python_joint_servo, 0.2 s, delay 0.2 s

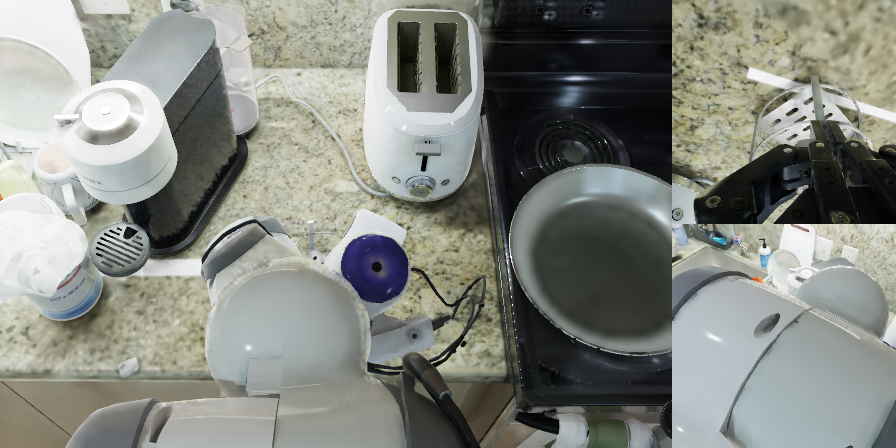R joints -11 22 8 -133 50 174 -72, 570 -67 96, 33 10 -94, -30 95 -1, 8. Camera 138 -52 1047, 50 -2 -87, -3 -100 0
arm.servo_j([-0.186, 0.392, 0.137, -2.329, 0.876, 3.035, -1.254])
arm.gripper.move(0.008)

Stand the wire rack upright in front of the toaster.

arm.servo_j([-0.152, 0.342, 0.097, -2.359, 0.832, 2.997, -1.201])
arm.gripper.move(0.000)
